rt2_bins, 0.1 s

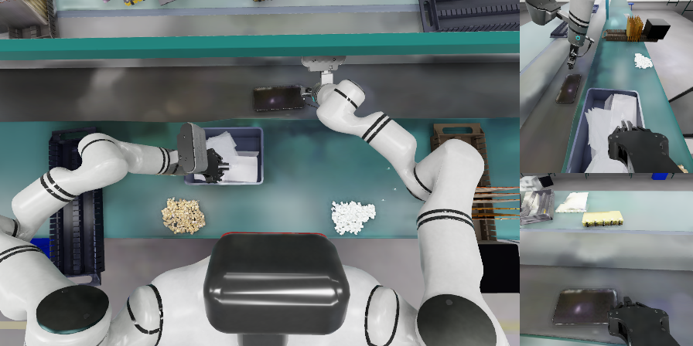R 507 -146 40, 48 3 -88, 6 -100 1, 0. L 261 109 101, 6 -53 -84, -99 -10 -1, 8. Camera 155 -5 822, 12 2 -99, 0 -100 -2

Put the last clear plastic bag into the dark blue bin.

0 128 128 128 128 128 128 255 128 128 129 128 127 126 153
